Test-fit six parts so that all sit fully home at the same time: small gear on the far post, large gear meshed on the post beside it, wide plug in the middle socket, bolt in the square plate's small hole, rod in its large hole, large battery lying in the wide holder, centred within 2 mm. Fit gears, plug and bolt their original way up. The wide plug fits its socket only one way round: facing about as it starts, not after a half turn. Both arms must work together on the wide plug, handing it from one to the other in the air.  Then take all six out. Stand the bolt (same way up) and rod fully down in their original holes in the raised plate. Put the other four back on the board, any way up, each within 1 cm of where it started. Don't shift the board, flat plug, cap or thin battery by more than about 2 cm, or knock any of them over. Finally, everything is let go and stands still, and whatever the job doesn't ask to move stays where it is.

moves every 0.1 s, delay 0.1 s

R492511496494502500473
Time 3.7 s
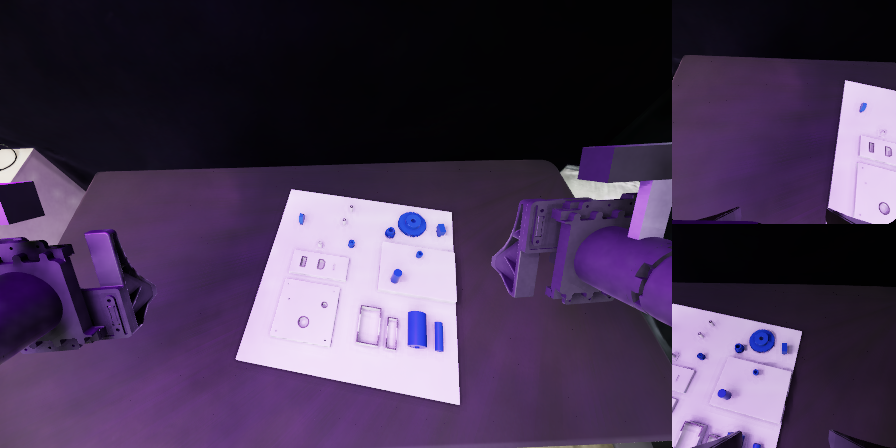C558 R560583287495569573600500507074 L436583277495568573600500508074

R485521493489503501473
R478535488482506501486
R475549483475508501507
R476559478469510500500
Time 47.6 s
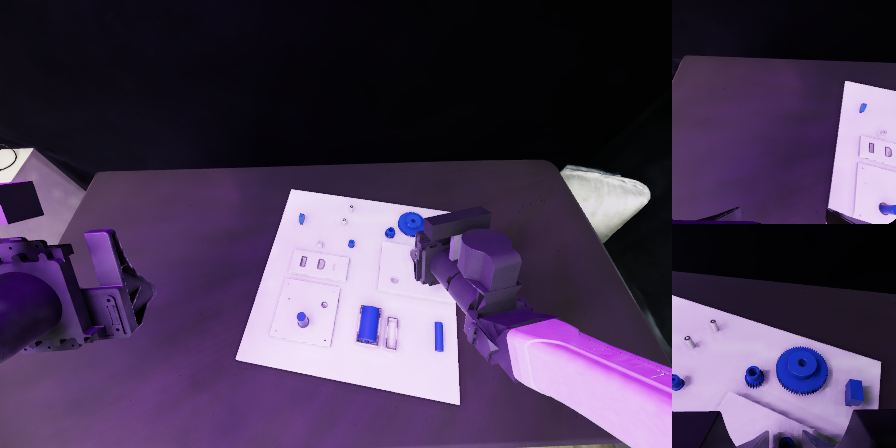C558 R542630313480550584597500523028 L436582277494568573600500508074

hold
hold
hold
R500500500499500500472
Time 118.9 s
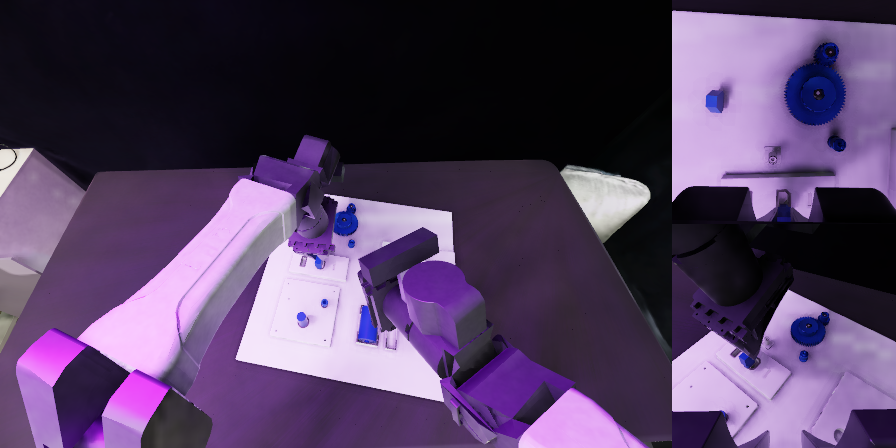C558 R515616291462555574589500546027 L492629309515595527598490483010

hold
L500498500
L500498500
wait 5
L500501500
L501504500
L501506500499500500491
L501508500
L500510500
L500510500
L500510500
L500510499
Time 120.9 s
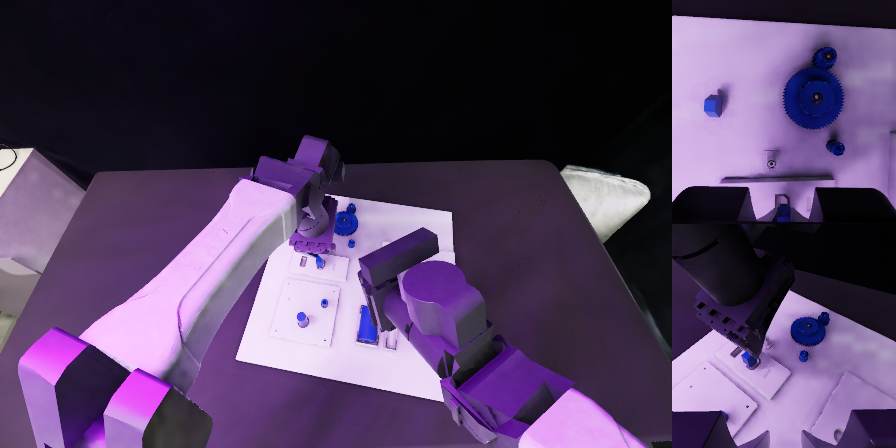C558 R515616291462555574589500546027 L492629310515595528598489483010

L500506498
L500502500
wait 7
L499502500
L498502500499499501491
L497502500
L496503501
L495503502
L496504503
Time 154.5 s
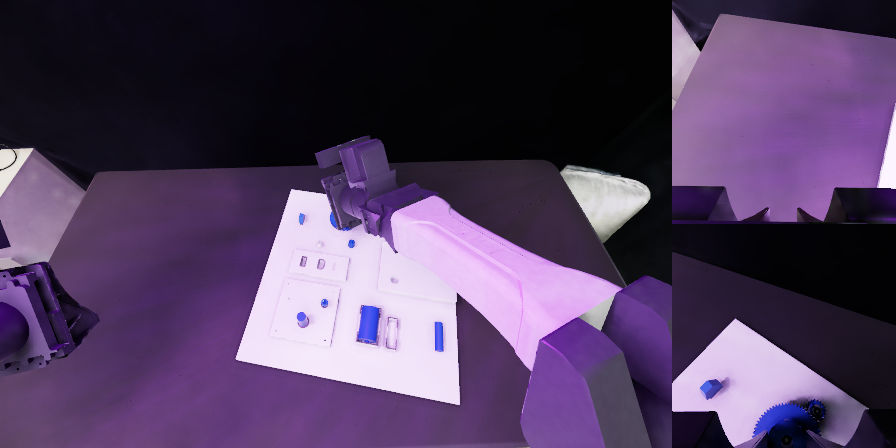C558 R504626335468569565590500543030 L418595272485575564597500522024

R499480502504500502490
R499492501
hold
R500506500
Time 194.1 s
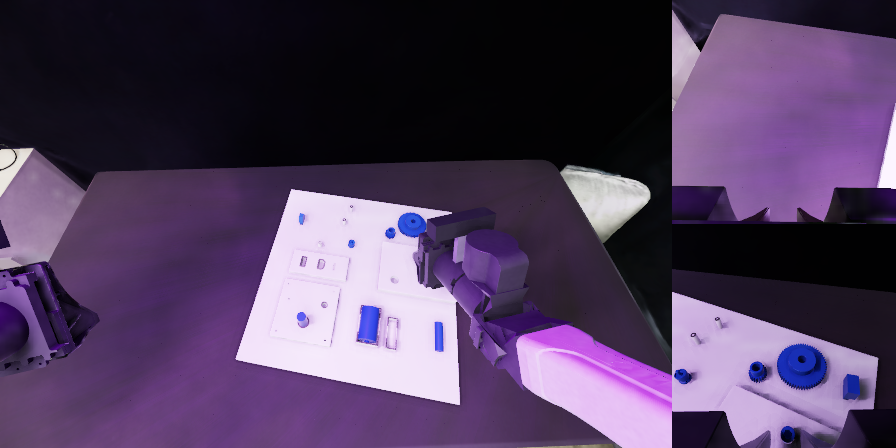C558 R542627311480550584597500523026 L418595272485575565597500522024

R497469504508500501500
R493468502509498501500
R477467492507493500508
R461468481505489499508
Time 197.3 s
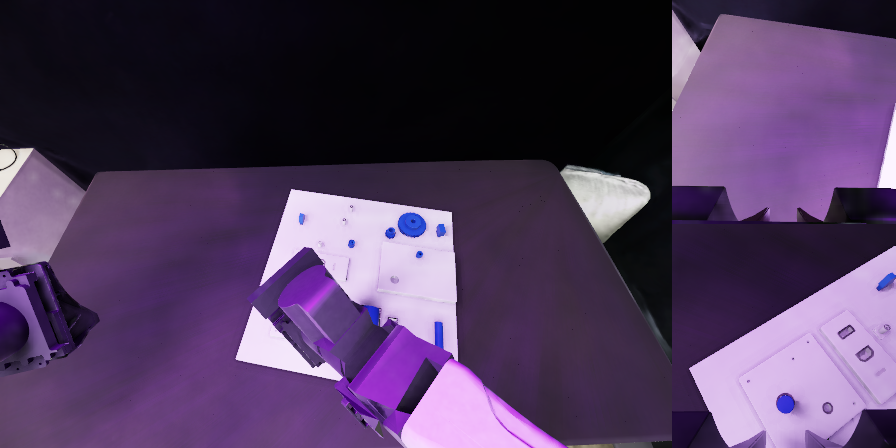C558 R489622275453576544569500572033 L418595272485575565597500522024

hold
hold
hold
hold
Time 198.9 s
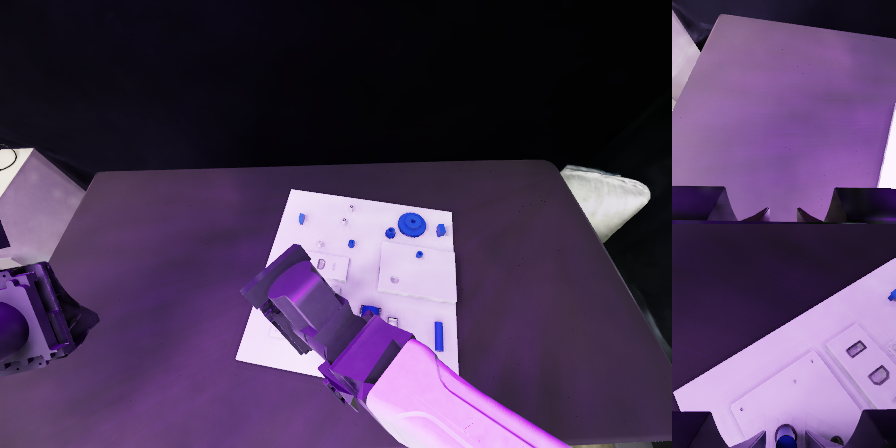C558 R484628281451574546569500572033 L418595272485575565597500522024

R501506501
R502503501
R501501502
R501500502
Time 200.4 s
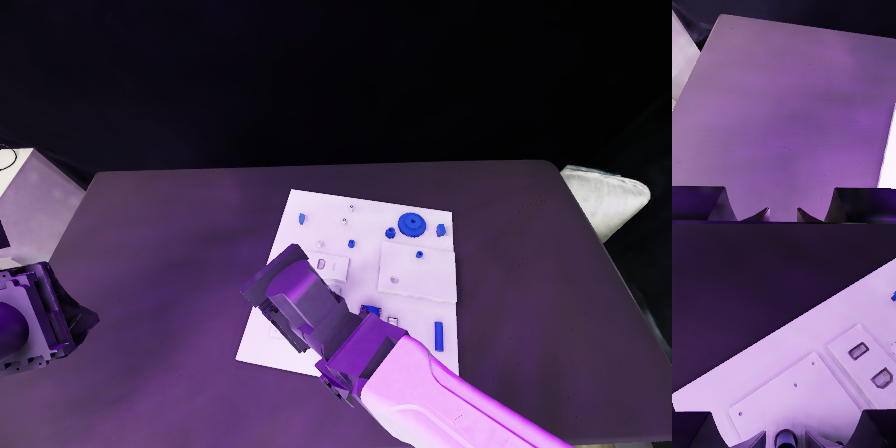C558 R483629281452575546569500572033 L418595272485575565597500522024

R502501499500500500467
R502501499500500499480
R502501499500500499487
R502501499500500499487
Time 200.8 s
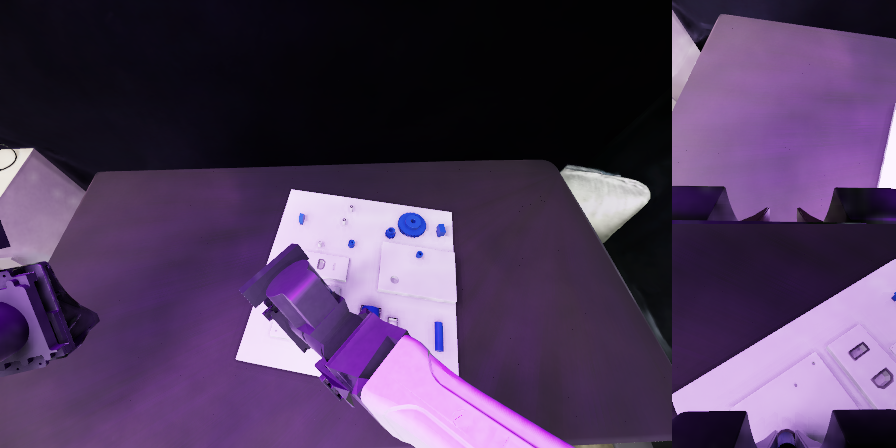C558 R483629281452575546569500573014 L418595272485575565597500522024

R502501499500500500487
R502501499
R502501499
R501501499
R502501499
R502502499
R501501499
R501501499
R502501499
R501502499
R501501499
R501501499
R501501499
R501501499
R500493500501500501490
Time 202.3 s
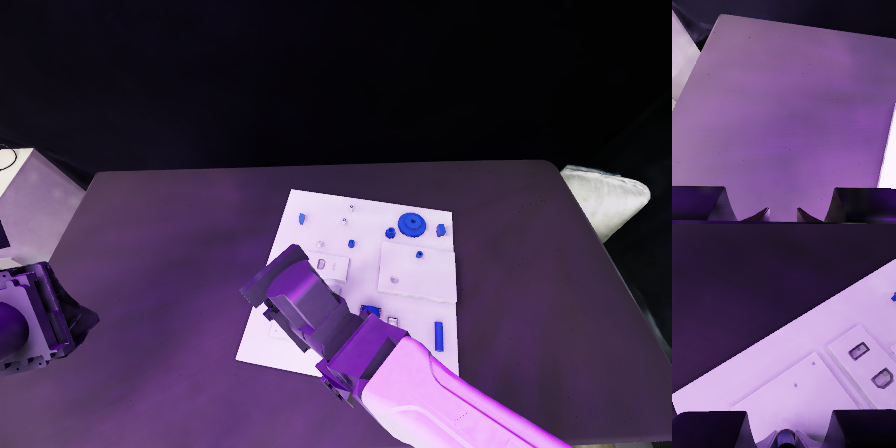C558 R483629281451574546569500573014 L418595272485575565597500522024

R499484501502500503490
R498475502504500504490
R497467503505500505490
R497469503505500505490
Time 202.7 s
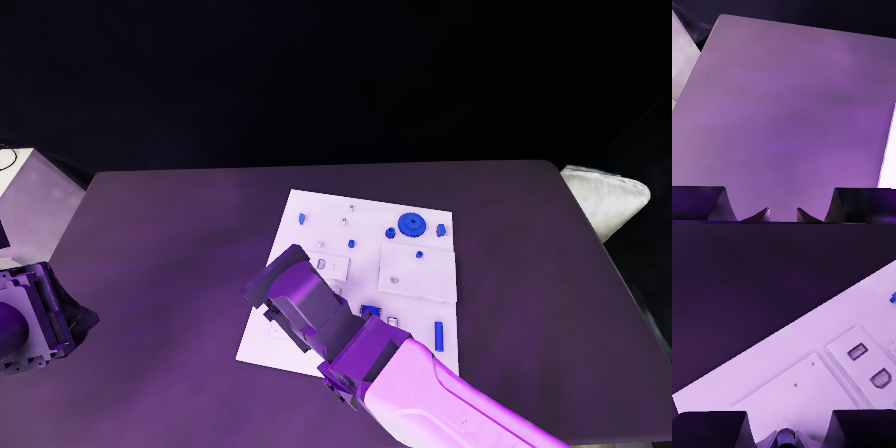C558 R483628281450573547569500573014 L418595272485575565597500522024

R497476503504500504490
R498484502502500502490
R498489502
R498489502
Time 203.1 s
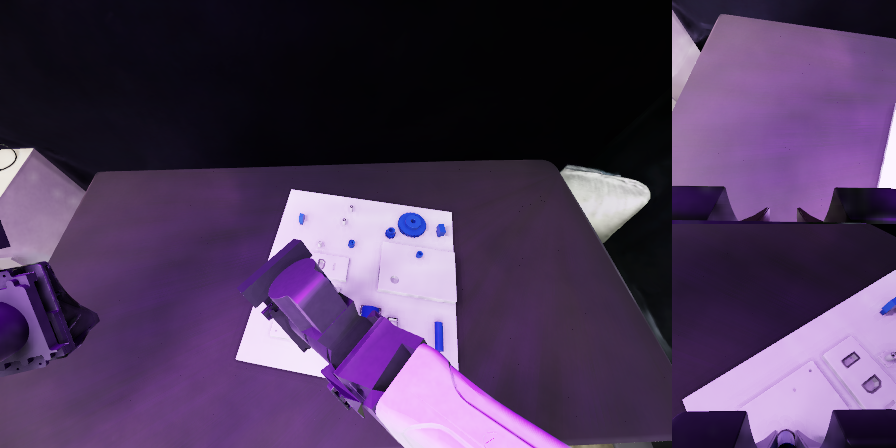C558 R483624281449571548569500573014 L418595272485575565597500522024

R498489502
R497489502
R497489503
R496489503
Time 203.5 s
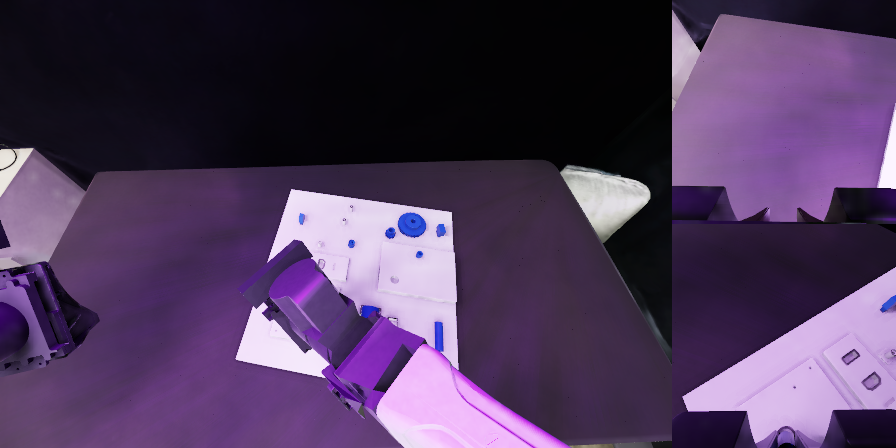C558 R483624281449572548569500573014 L418595272485575565597500522024

R496491504
R496493504
R497494503
R498497502
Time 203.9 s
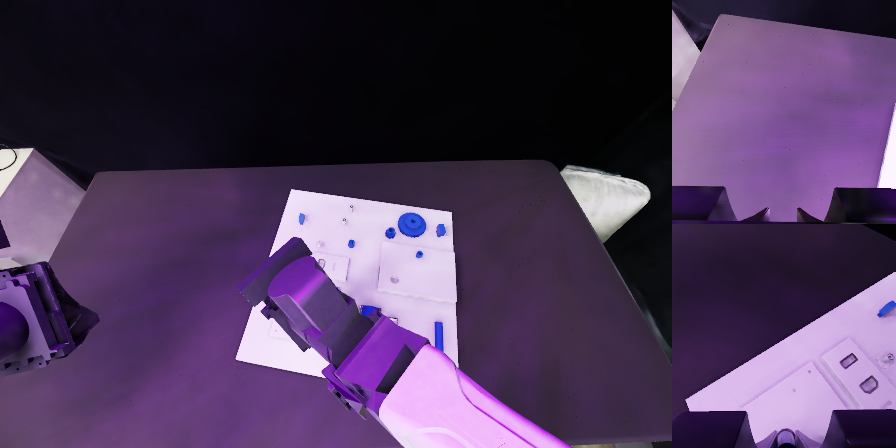C558 R483622281448570549569500573014 L418595272485575565597500522024

hold
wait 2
R505485504502501502490
R512471507504503505490
R524469513503507504490
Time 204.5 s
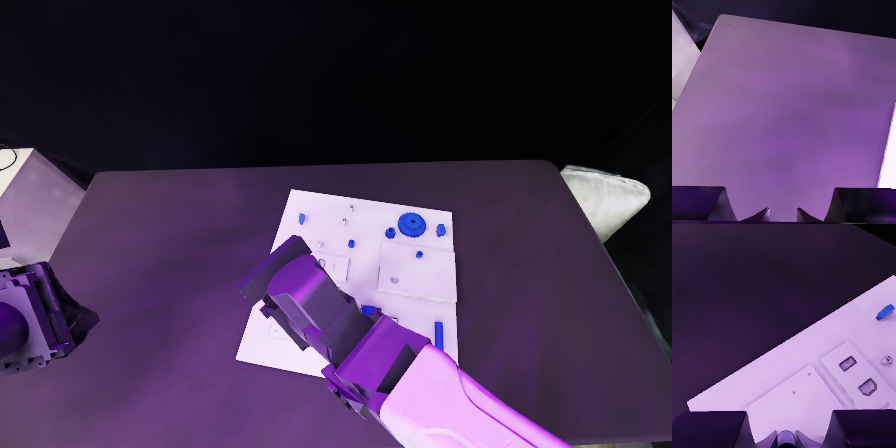C558 R483620282448570549569500572014 L418595272485575565597500522024

R534475517501510502490
R538491516498511499490
R542506514494511496490
R543511512492511495490
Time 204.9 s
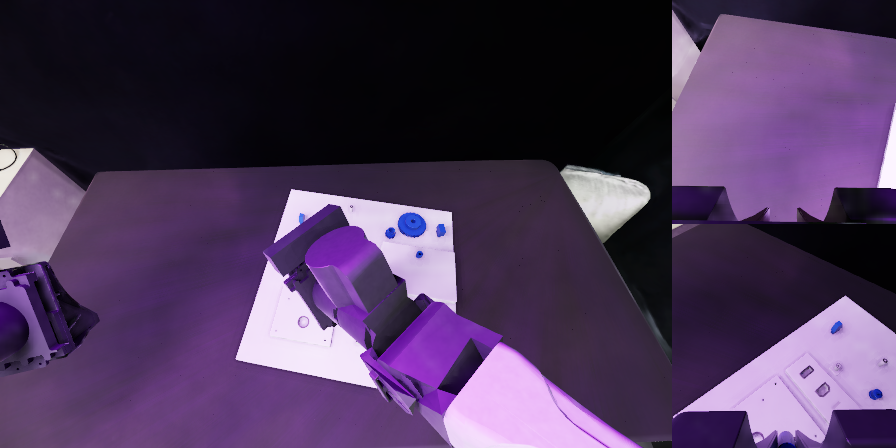C558 R492609288450564558576500565014 L418595272485575565597500522024

R543510512492511495490
R543507513493512496490
R541504514494512497490
R540502514494511497490
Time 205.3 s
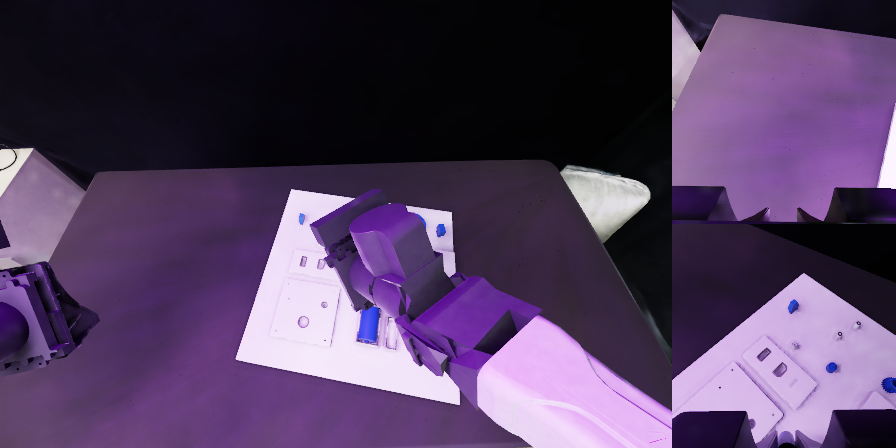C558 R506611294461570559584500555014 L418595272485575565597500522024

R540503514494512497490
R541506514493512497490
R533509510493509497490
R527518506492507496490
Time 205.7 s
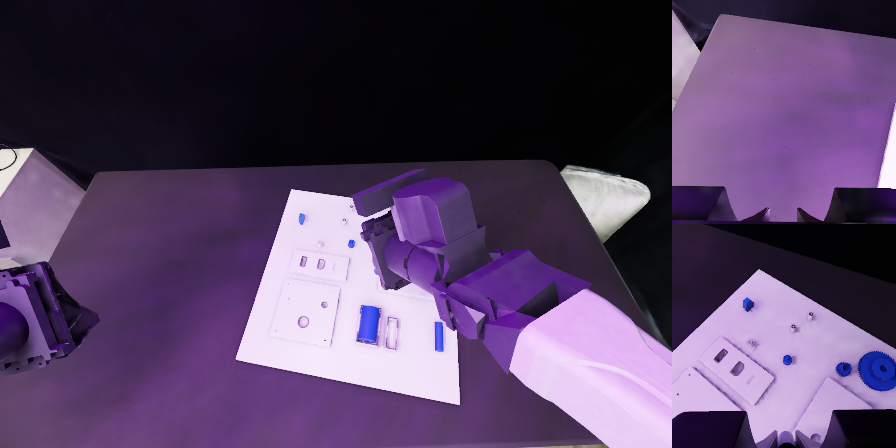C558 R519609300470573562590500543014 L418595272485575565597500522024

R521526503490505496490
R514527500490503496490
R511533499490502496490
R507534497490501496490
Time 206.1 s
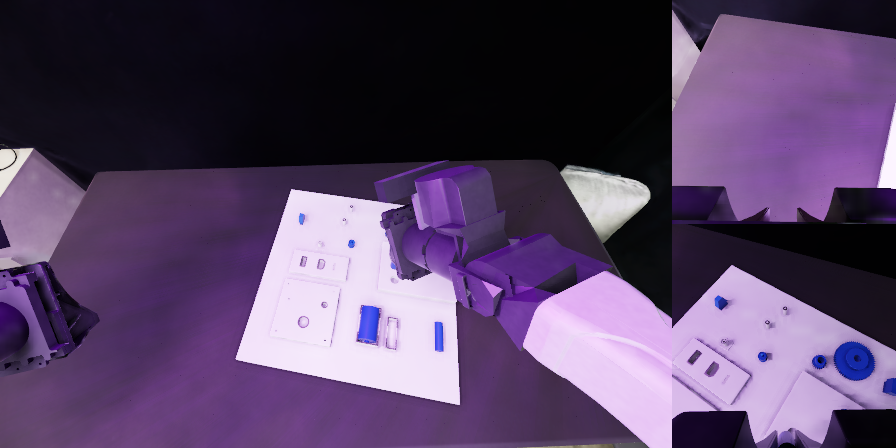C558 R526611302475575561593500538014 L418595272485575565597500522024

R506534497490500496490
R505530497491500496490
R505528497492500497490
R504525498493500497490
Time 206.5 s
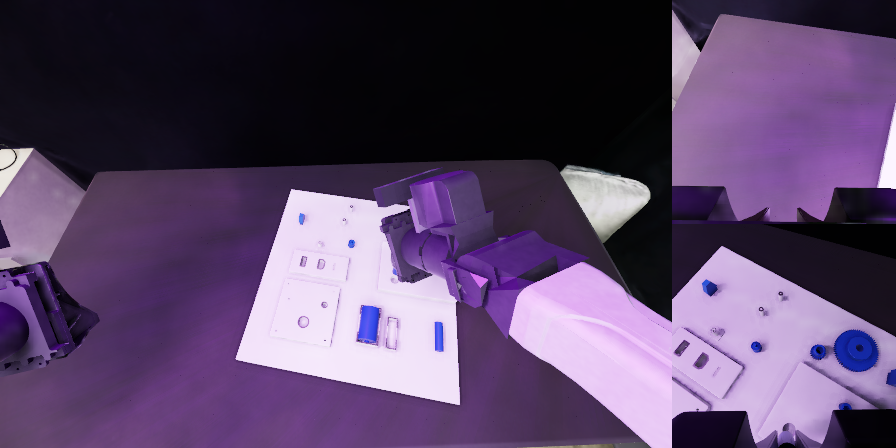C558 R527616301477579557593500537014 L418595272485575565597500522024

R503525499494500497490
R504527499493500497490
R504527498493500497490
R504526498493500498490
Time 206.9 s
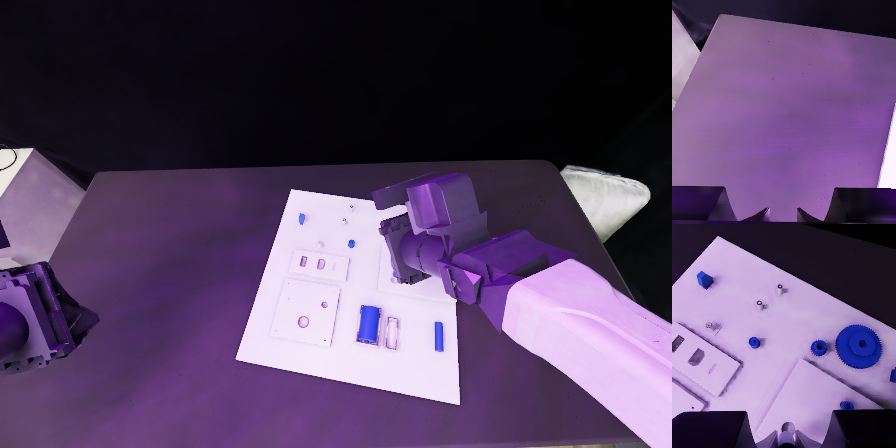C558 R527618301478581555593500537014 L418595272485575565597500522024

R503522499494500498490
R503520499495500498490
R502518499495500498490
R502517498496500499490
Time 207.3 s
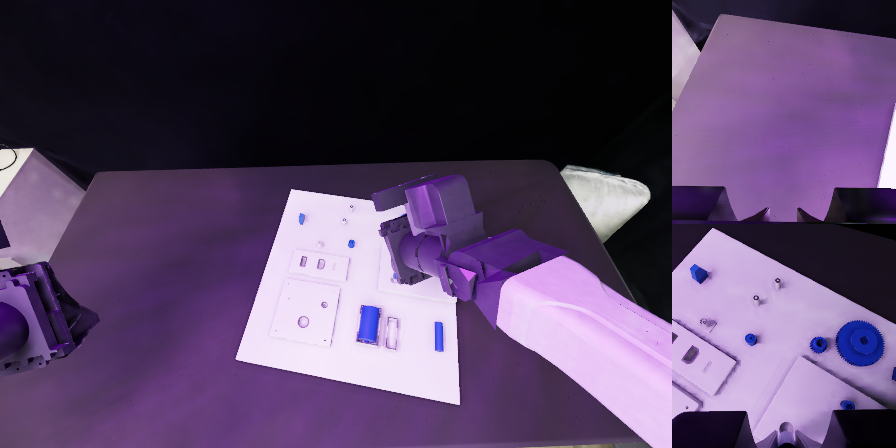C558 R528620301479582554593500537014 L418595272485575565597500522024

R502517498496500499490
R502518498495500499490
R502516498496500499490
R501511498
R500504499
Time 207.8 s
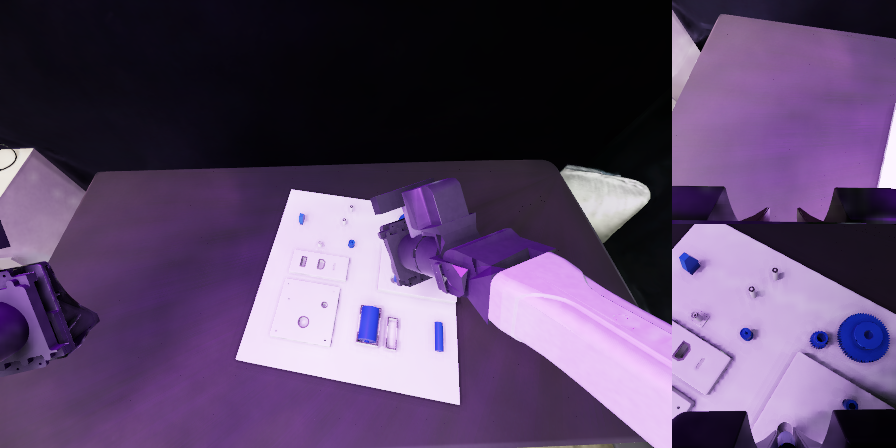C558 R528624301480584551593500536014 L418595272485575565597500522024

hold
hold
R499504498
R499508498
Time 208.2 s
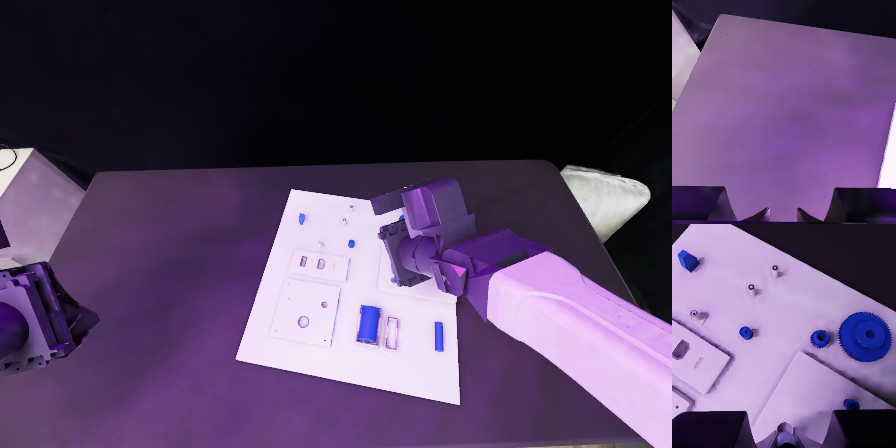C558 R528624301480584550593500537014 L418595272485575565597500522024

R499510497
R499513497
R499512498
R498508500
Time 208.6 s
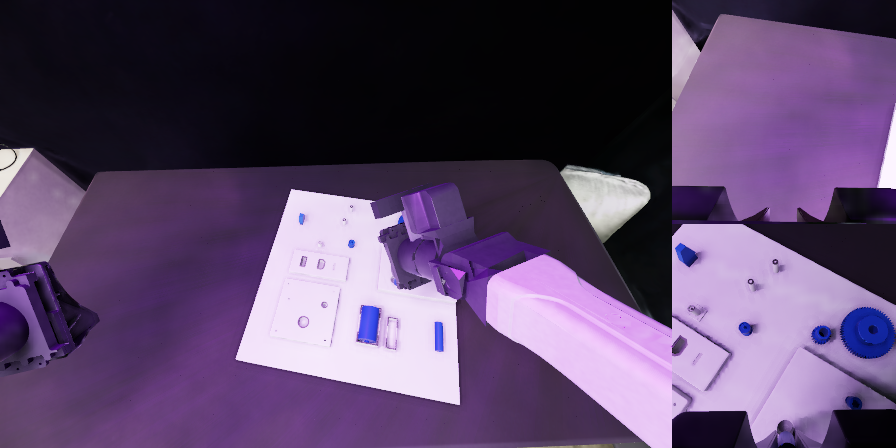C558 R529626300480584550593500537014 L418595272485575565597500522024

R498506501
R498505501
R498505500
R498506501
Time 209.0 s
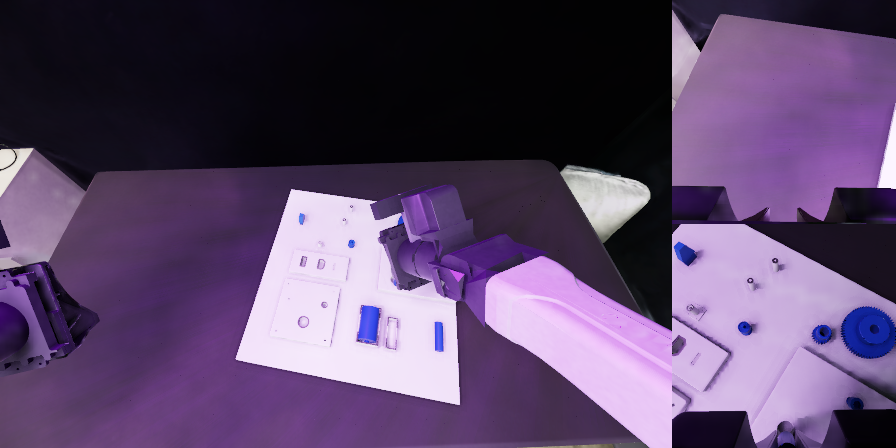C558 R529626300480584550593500537014 L418595272485575565597500522024

R498505502
R497505502
R497505502
R497504502
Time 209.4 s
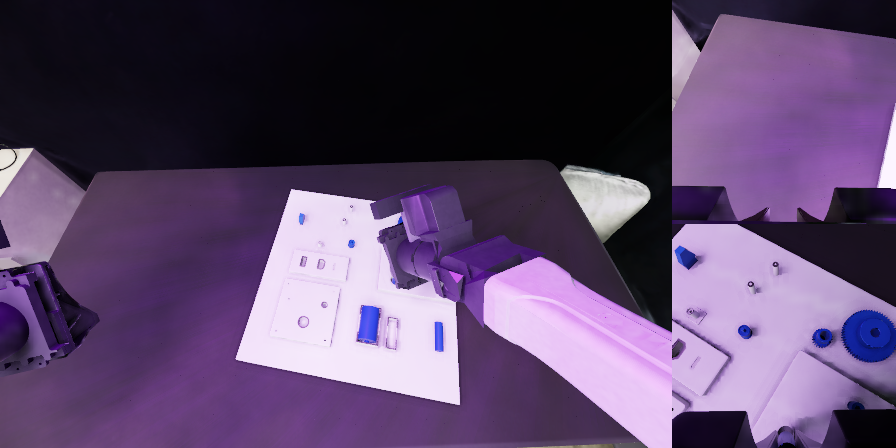C558 R528626301479583551593500537014 L418595272485575565597500522024

R497504503
R498504501
R499502501
R499498501
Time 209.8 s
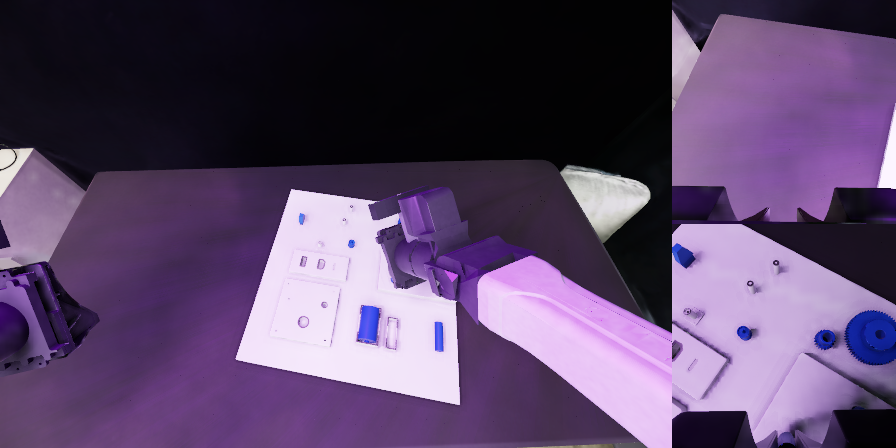C558 R528628302479583551593501537014 L418595272485575565597500522024

R499496501
R499496501
R499496501
R499496501
R499497500
R499497500
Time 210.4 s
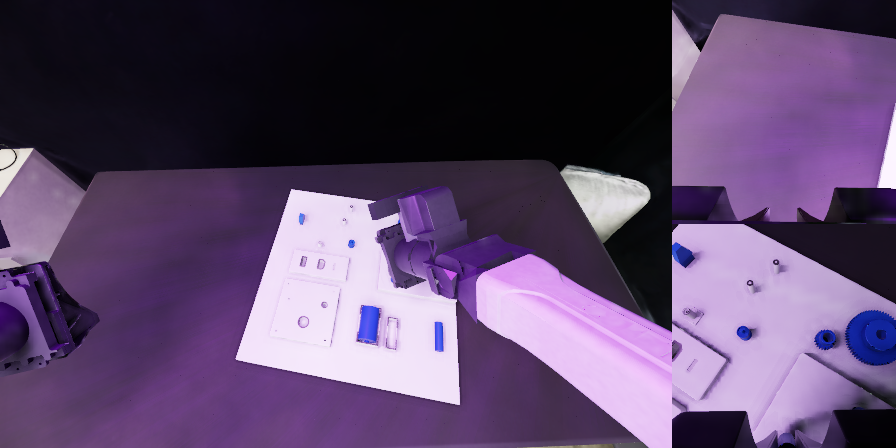C558 R528628302479584550593501537014 L418595272485575565597500522024

hold
hold
hold
R501501498503500501490
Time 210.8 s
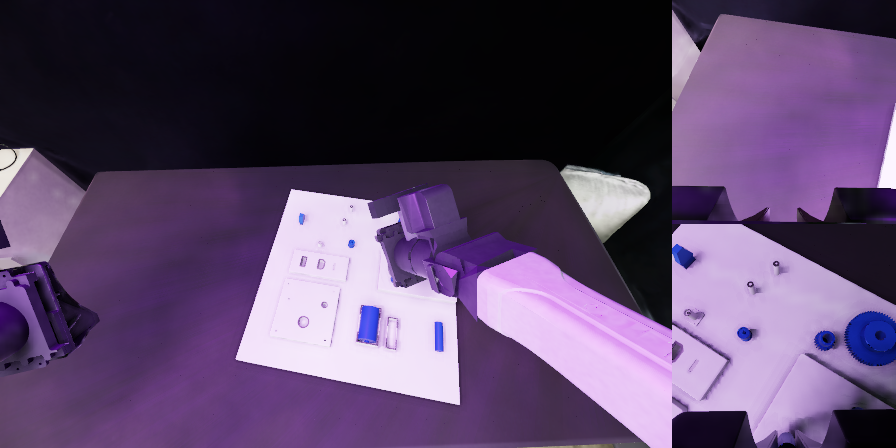C558 R528628302479584550593501537014 L418595272485575565597500522024

R502502496506500502490
R503502494508500503490
R503499493511500504490
R503495494512500504490
R503496494511500504490
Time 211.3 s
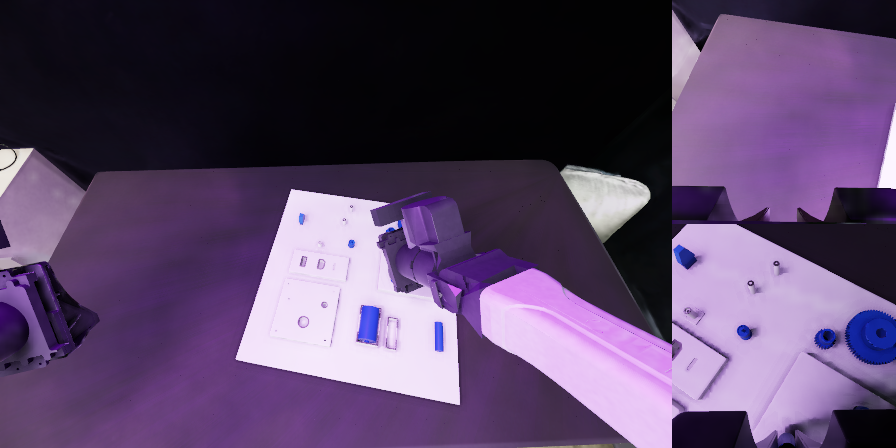C558 R528629301477580555593501537014 L418595272485575565597500522024

R503497494508500503490
R503499495505500502490
R502500495503500501490
R502501495
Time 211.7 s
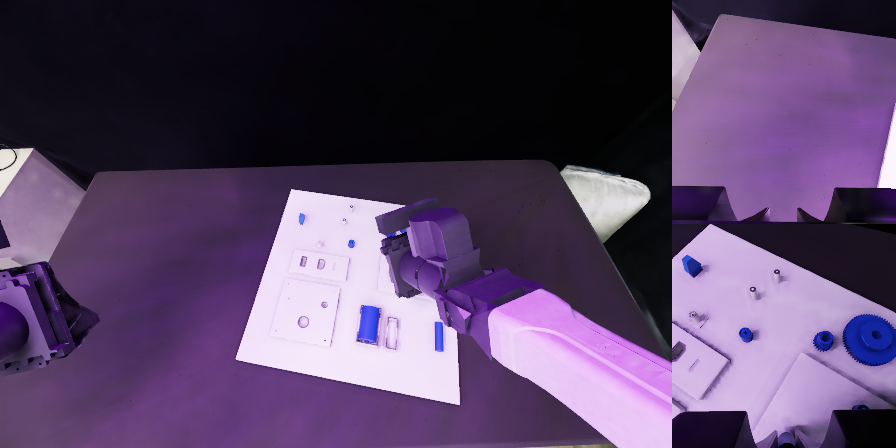C558 R528629301476576560593500537014 L418595272485575565597500522024

R502502495
R502503495
R502503496
R501503497
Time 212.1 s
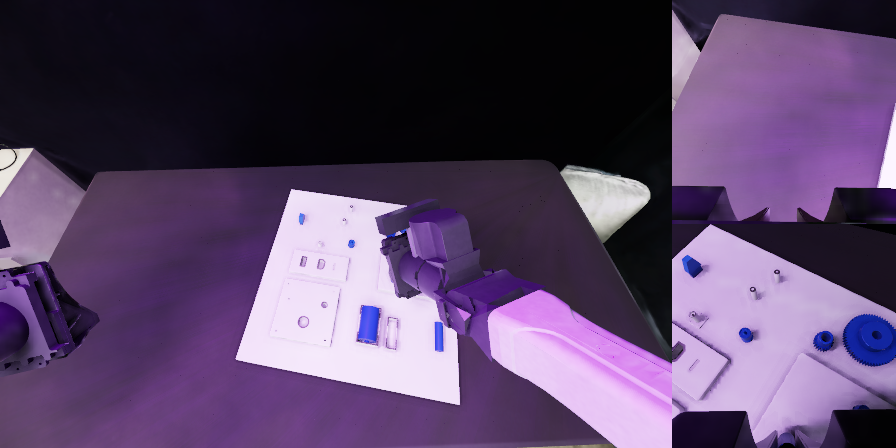C558 R528629301475576561593500537014 L418595272485575565597500522024

R502503496
R502503496
R502503496
R501503496
R501503496
R502503497
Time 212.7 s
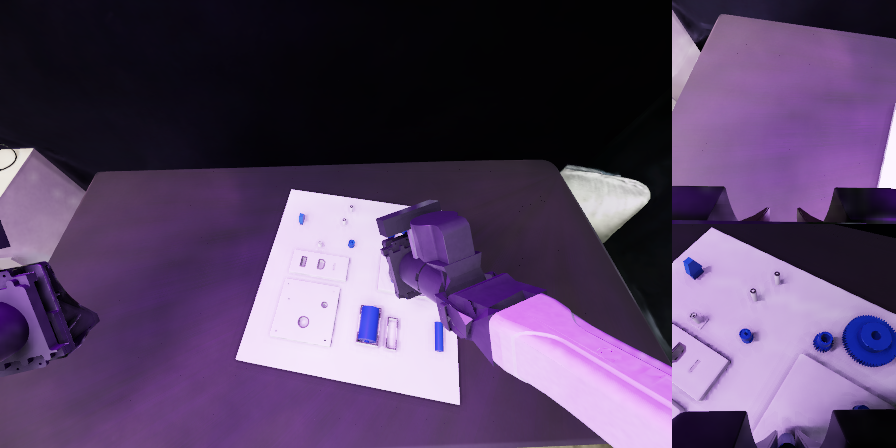C558 R528629301475574562593500537014 L418595272485575565597500522024

R502503497
R501503497
R501503497
R501503497
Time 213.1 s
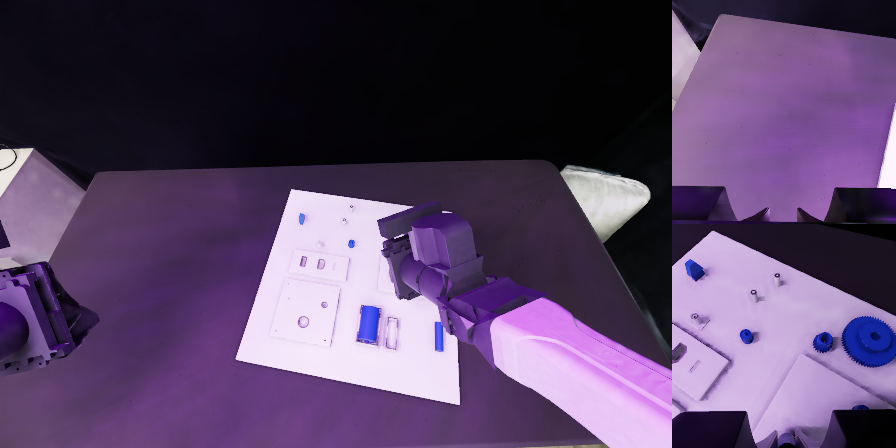C558 R528629301475573563593500537014 L418595272485575565597500522024

R502503497
R502503497
R502503497
R501498497499500500490
R501494497500500500490
R501494497500500500516
R501495497500500500516
R501495498500500500515
R500492500
R498488504
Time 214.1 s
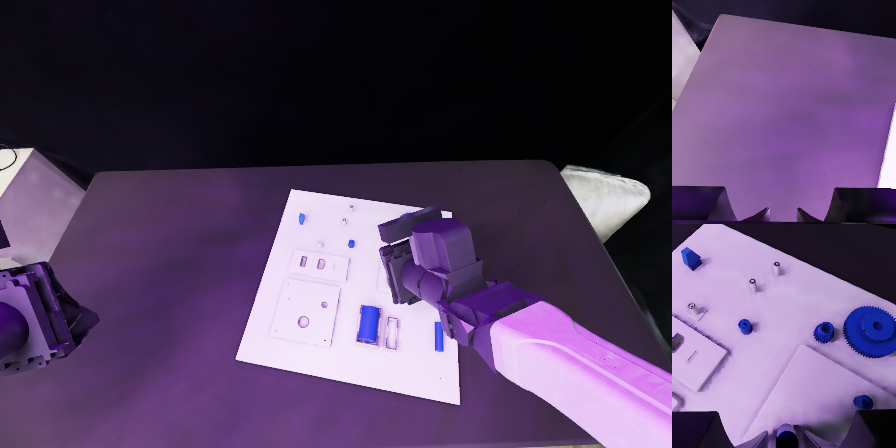C558 R529631299475575561593500537029 L418595272485575565597500522024

R498487505503500501500
R498487505503500501500
R498488506503500501500
R498480506505500502500
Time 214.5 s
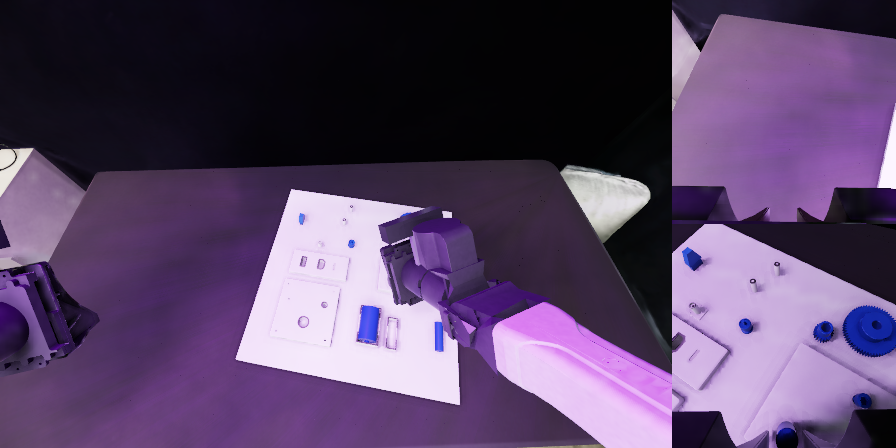C558 R529630299475575561593500537028 L418595272485575565597500522024

R498473506506500502500
R498467506507500503500
R498465506508500503500
R498469506507500503500
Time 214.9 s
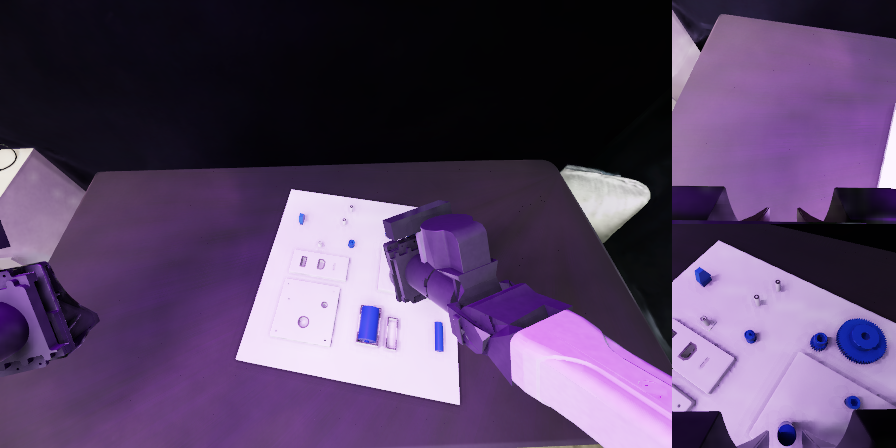C558 R529624299474571565593500537028 L418595272485575565597500522024

R497471505507500503500
R493471500503504504500
R488469494499507504500
R485476488492512504517
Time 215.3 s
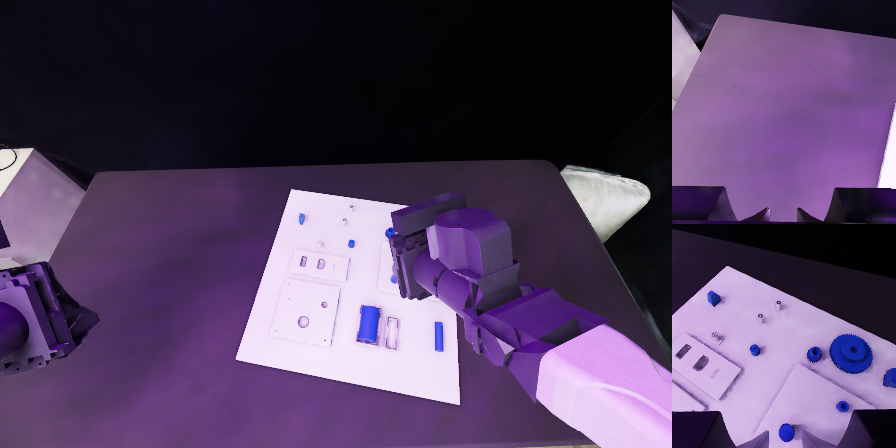C558 R528616299473567569593501536028 L418595272485575565597500522024

R484484482486515503517
R488496478480517501508
R492505474476519499500
R494513473474519498500
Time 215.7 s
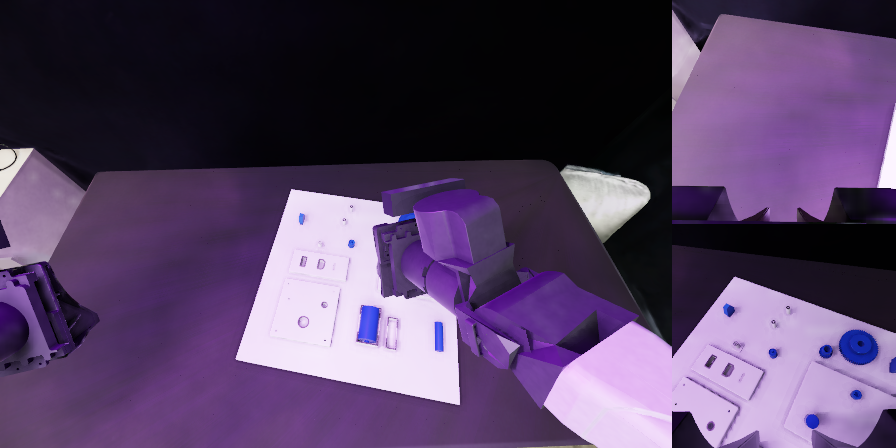C558 R522607295477572565596508526045 L418595272485575565597500522024

R495520471472519497500
R496521469471519497500
R495518470471519497500
R493514471472518497500
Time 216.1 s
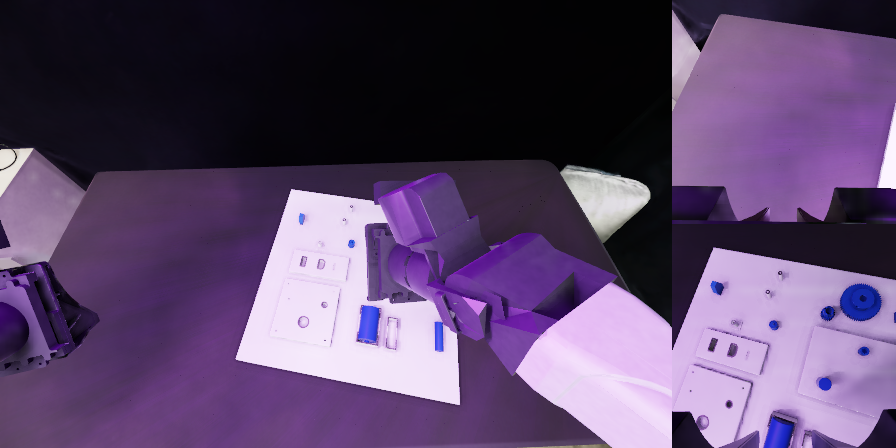C558 R519608288486586550599512508045 L418595272485575565597500522024

R492513471473518497500
R492521472474516496500
R491529473474514495500
R492538477477510494500
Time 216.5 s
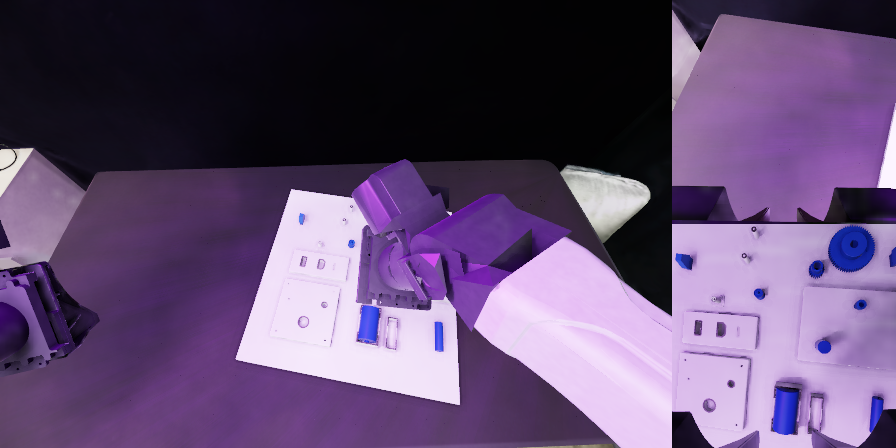C558 R517609282495595532599509490045 L418595272485575565597500522024

R492542482480507493500
R493531488487504496500
R492518495492502499500
R492508499497502501500
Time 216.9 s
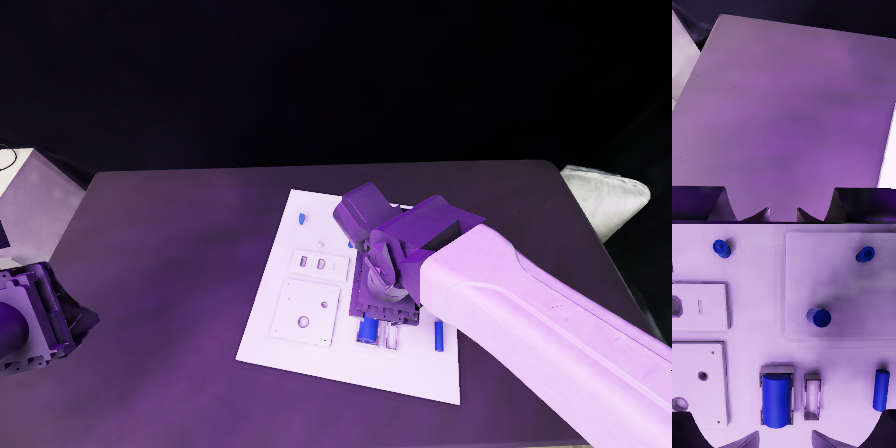C558 R517619276504599515599499483045 L418595272485575565597500522024

R492506500497501501500
R492506501
R492506501
R493507501
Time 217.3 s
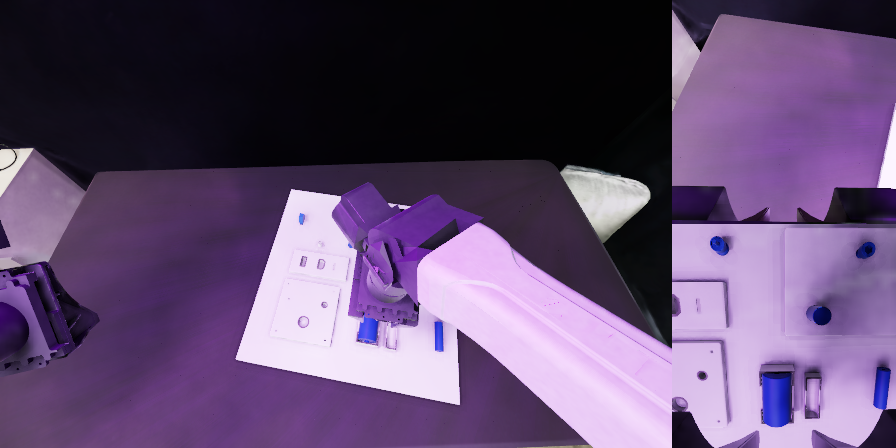C558 R517619276504599514598499482045 L418595272485575565597500522024

R495506499
R497504500
R498501501
R499499502
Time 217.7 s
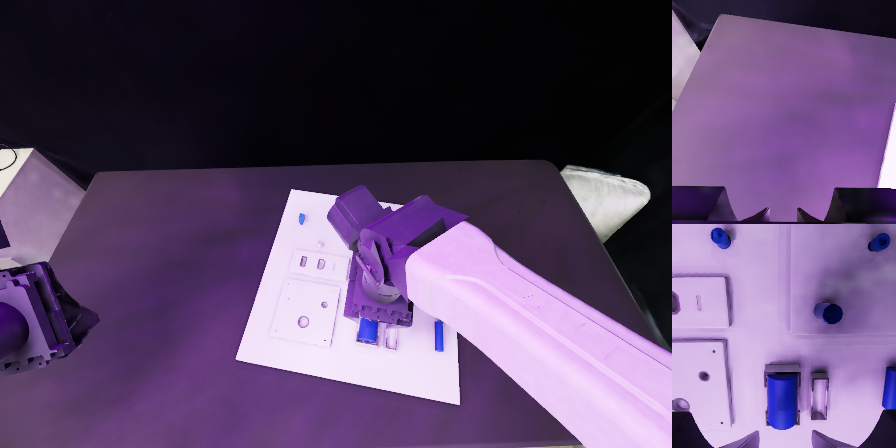C558 R515621276503599512598499482045 L418595272485575565597500522024

hold
hold
hold
hold
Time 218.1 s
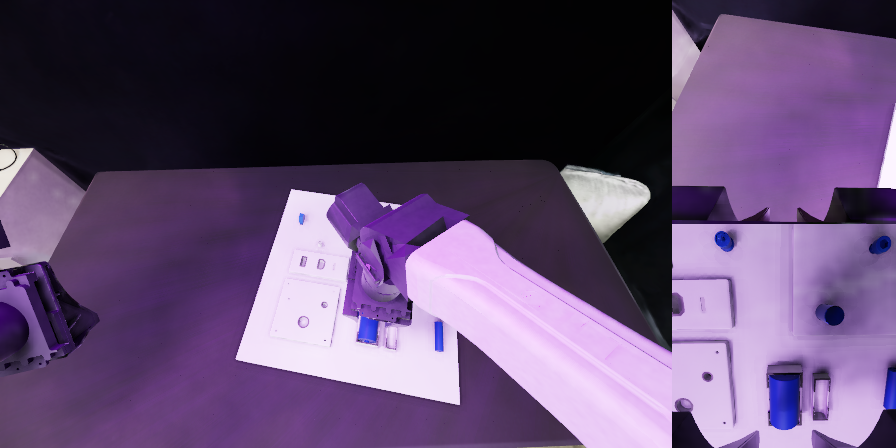C558 R515620276503599512598499482045 L418595272485575565597500522024

R501509503501500501500
R501516505502500501500
R501520507503501502500
R501524506
R502523505
R501520506
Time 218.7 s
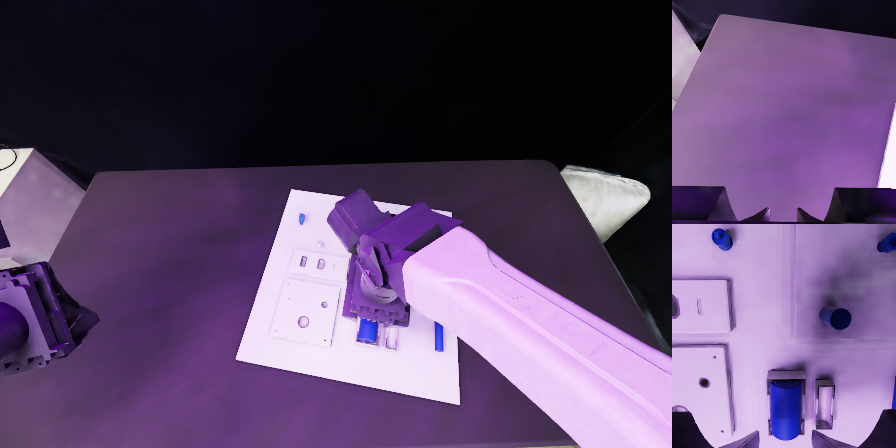C558 R515624277502599513598500482045 L418595272485575565597500522024

R501516506
R502515504501500501500
R503516502500500500500
R505518500498500499500
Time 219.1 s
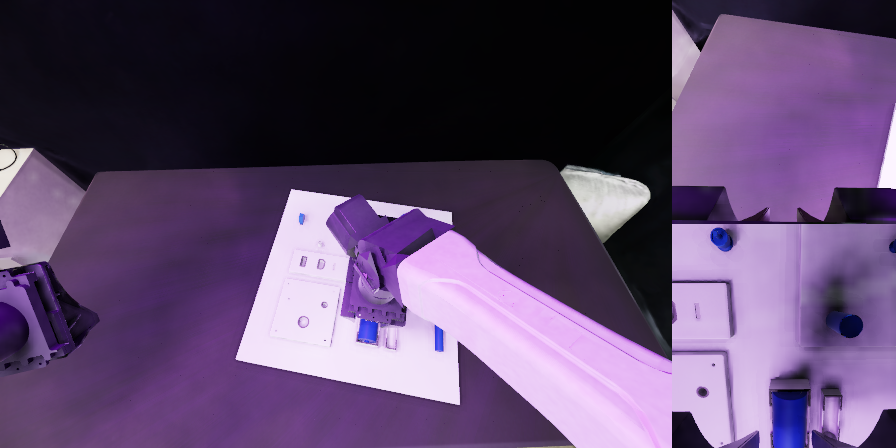C558 R514627278502599514598501482045 L418595272485575565597500522024

R505516500
R505513500
R505509501
R504507501
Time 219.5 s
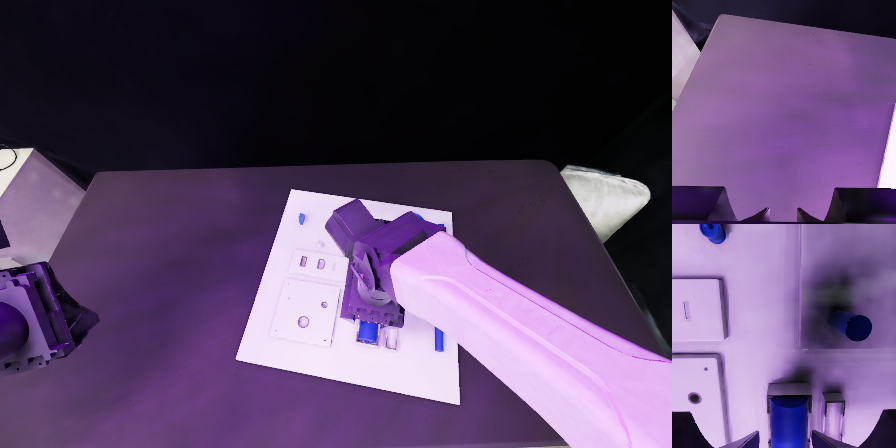C558 R514629277503599512598499482045 L418595272485575565597500522024

R504507501
R504507501
R504506501
R503503502
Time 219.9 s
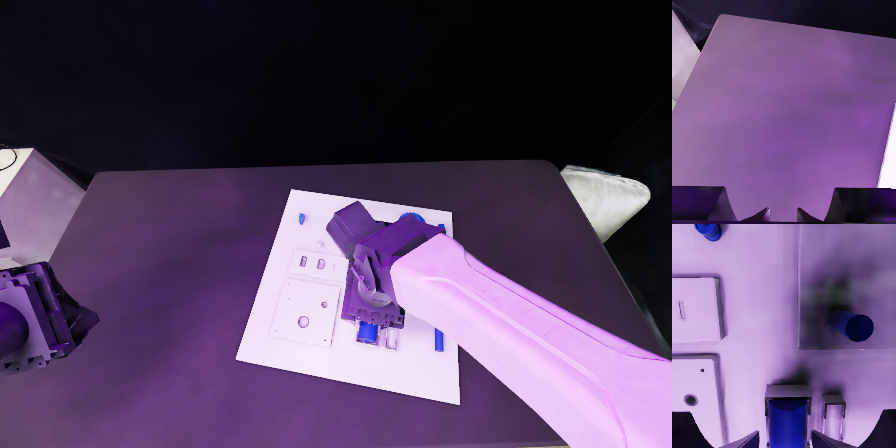C558 R515631277503599511598499482045 L418595272485575565597500522024

R501501502
hold
hold
hold
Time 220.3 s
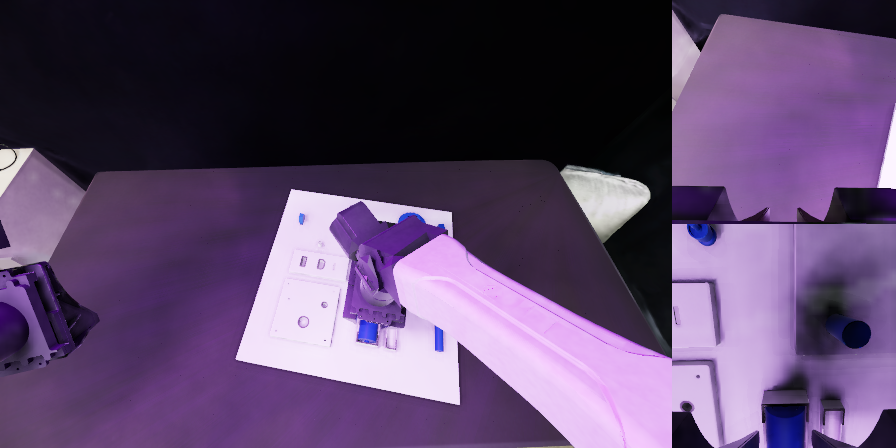C558 R515631278502599512598500481045 L418595272485575565597500522024

hold
R500499499500499500460
R500499499500500500460
R500499500500500500469
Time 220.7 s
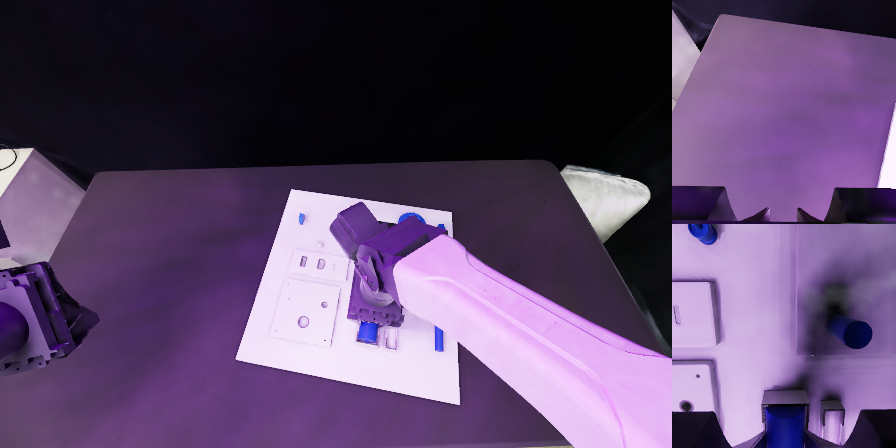C558 R515631278502599512598500482030 L418595272485575565597500522024

R501499499500500499471
R501499499500500499471
R501499500500500499471
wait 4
R500492501502500501490
R499484502504500502490
R498477503506500503490
R498470504507500505490
R498465504508500505490
